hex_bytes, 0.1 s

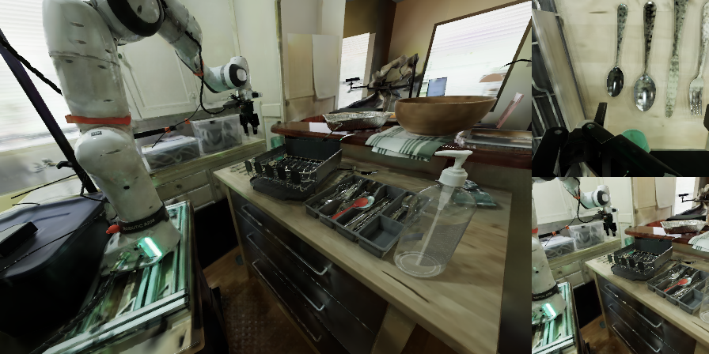R -101 183 939, 2 100 -2, -61 3 79, 84. Camera 383, -5 43 90, 99 11 0

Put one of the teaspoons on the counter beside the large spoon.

8008008007FD7FA7F8000
